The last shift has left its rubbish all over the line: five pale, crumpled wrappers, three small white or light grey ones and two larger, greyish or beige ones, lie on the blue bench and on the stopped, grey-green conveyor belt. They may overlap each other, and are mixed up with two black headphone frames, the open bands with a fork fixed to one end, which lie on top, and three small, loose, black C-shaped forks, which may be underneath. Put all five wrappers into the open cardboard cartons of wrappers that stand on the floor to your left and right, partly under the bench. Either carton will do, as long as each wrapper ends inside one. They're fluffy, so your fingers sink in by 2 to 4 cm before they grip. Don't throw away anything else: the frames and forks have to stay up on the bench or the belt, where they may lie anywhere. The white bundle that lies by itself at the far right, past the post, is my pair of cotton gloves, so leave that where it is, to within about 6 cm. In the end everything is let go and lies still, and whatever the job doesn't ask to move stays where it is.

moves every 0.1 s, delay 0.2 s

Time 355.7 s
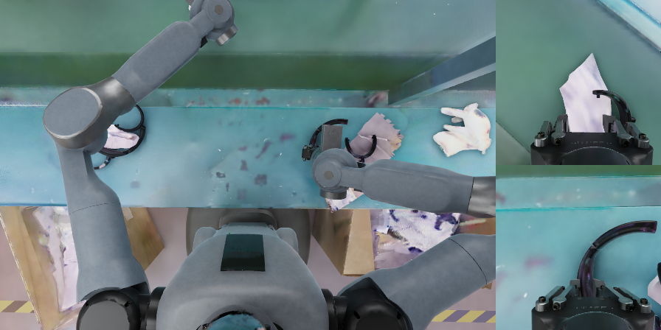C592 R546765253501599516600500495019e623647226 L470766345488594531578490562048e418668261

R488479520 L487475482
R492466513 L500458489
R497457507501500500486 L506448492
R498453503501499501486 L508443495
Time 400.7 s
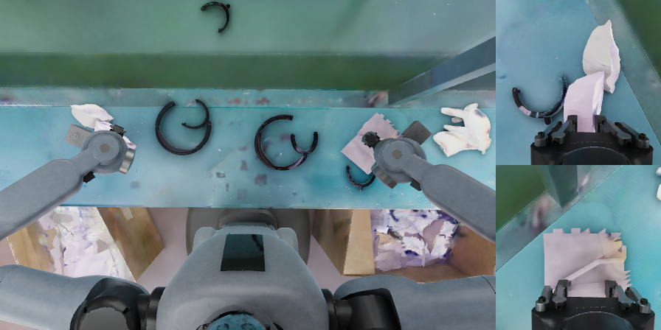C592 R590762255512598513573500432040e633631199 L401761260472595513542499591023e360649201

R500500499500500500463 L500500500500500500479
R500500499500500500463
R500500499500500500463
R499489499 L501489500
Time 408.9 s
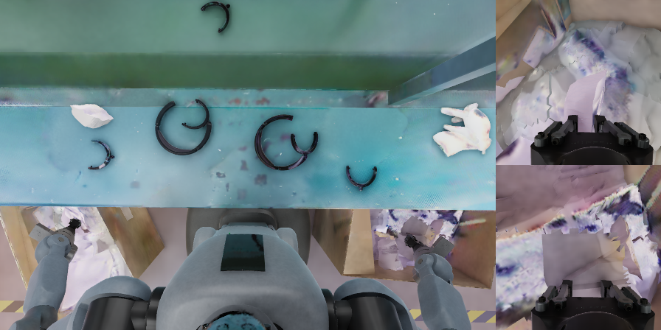C592 R653836167522597507579487440037e610682128 L332840182478597509557506582022e381690138

R500506498 L499506498
R498506497 L499506498
R498507496 L499505499
R498507496 L499505499
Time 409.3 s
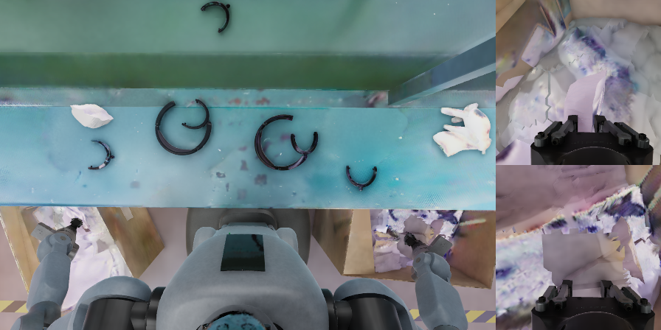C592 R654838168523597508579486440037e610685129 L332843182478597509557506582022e382693140

R497506495 L499504499
R497504495499500501540 L500503498500501500540
R497503495499500501540 L499501498500501500540
R498502496499500500534e496503497 L499500498500500500533
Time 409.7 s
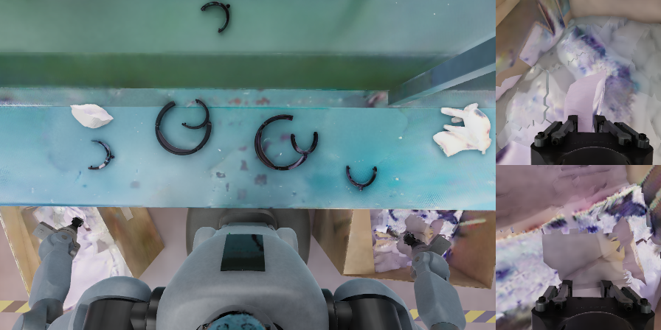C592 R654840168523597508579486440042e609686130 L332845182478597509558505582028e383694141

R500500499500500500515 L499500499500500500514
R500500500
hold
hold
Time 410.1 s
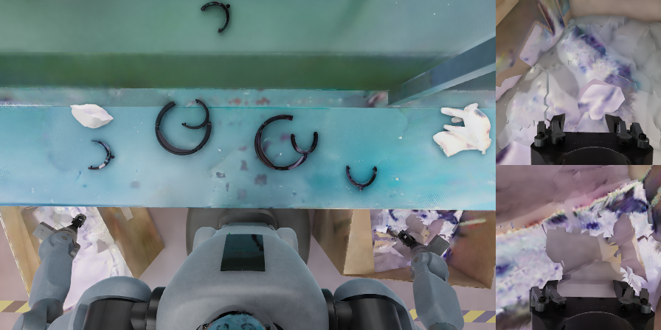C592 R653840167523597508579486440076e608687129 L332845182478597509558505581060e383695141

hold
hold
hold
hold
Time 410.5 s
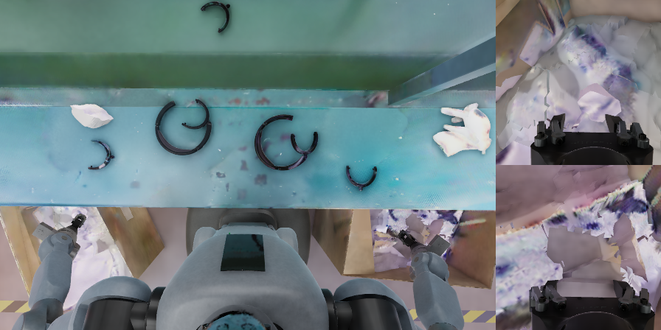C592 R653840167523597508579486440076e608687129 L331845181478597509558505582060e383695141

hold
hold
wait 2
R500482500500500500526 L501483499501498500500
R500465500500500500526 L501465497502497500500
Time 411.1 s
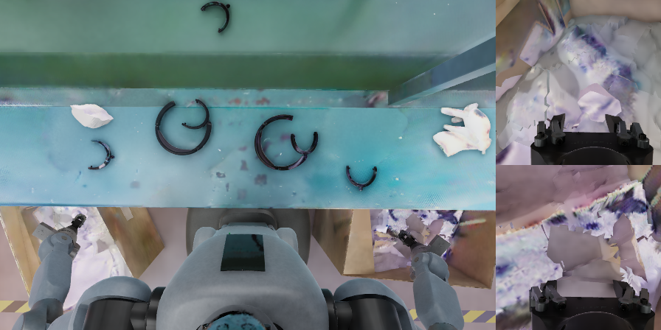C592 R653840167523597508579486440076e609684128 L331845181478597509558505581060e382692139

R499450503500499500518 L501452498503497499500
R497444506500499500505 L505447499504496499500
R496442506 L505444499504496499500
R495442506e500451484 L507444499504496498500e507456471
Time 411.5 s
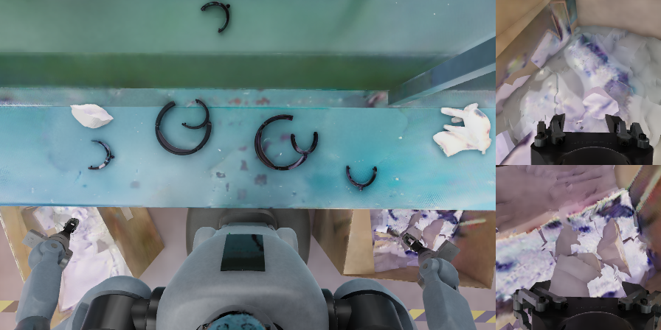C592 R654825165524597507578485440102e611673124 L331830180478597511553503585060e380681133

R495442504e496452484 L505444499504496499500e512459471
R496442504 L505444498504495499500
R496443504 L505444497504496499500
R497443504 L504443498504496499500
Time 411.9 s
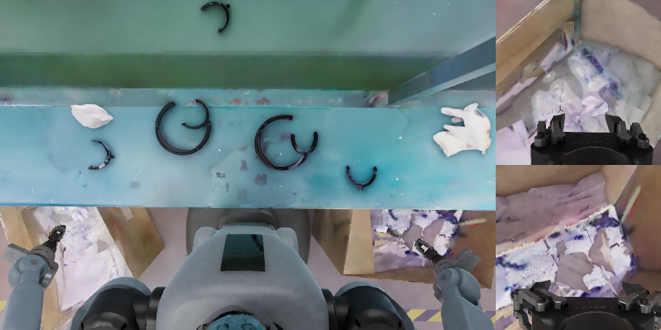C592 R654801166524597507579485440102e611653118 L332807178478597515547497588060e382663122

R496466503 L505452498503496499500
R497490503 L503460500503497500500
R496500502 L504463500503498499500
R498500501 L502477499e506480496
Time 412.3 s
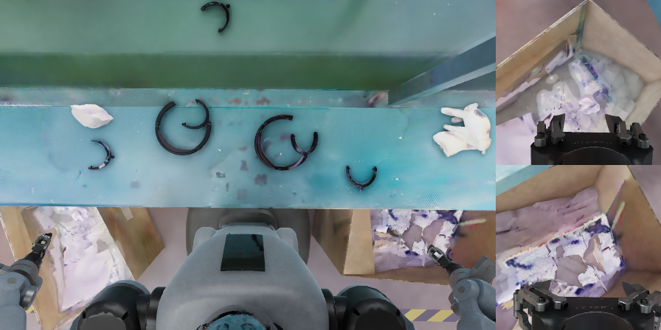C592 R654784167524597507579485441102e607639114 L333786177479596519541492591060e388649114

R498500501 L502477502502498500500e507482496
R498500502 L505469503502497500500
R498500501 L504463502502498500500
L504477503
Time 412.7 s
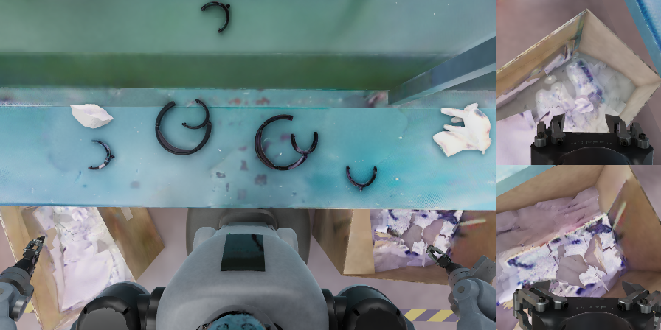C592 R654784167523597507579485441102e607639114 L334775176479596521538488592060e392641110

L504477505501499500500
L508470509501498500500
L507465510502498500500e519491490
L511468513e519495491
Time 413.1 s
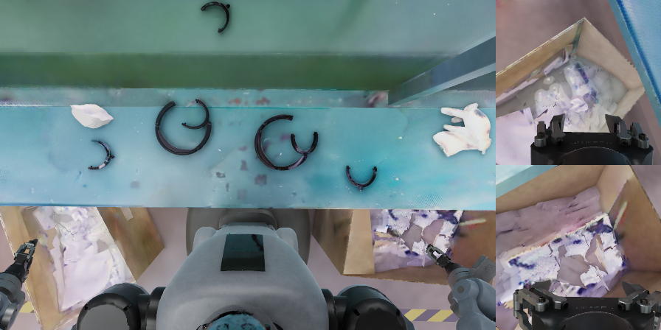C592 R653784167523597507579485441102e607639114 L336762178478595522535486593060e398634107

L510468516
L508480513501500500500
L508483513501500501526e507501496
L512480517500500501526e508502496
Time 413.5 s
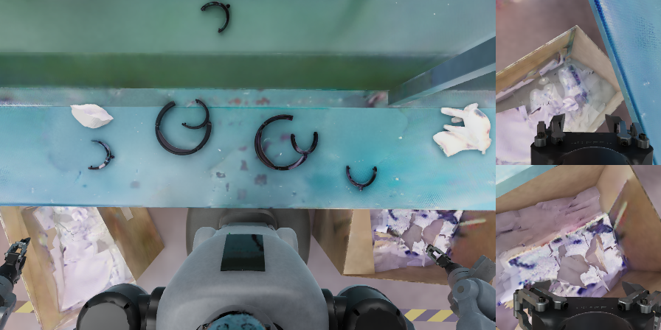C592 R653784167523597507579485441102e607639114 L339751182479595524533484593060e403631105

L516477527501501500518
L517480528501501500505
L515483528500502501500e496507500
L517486529e493514501
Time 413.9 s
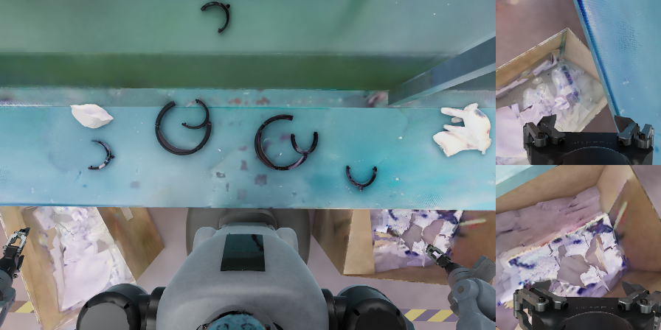C592 R653784167523597507579485441102e607639114 L344743189478595524533484593086e405631104

L518488533500502501500
L518490532499503501500
L519493532499504501500e481517508
L517495530499503501500e480523509
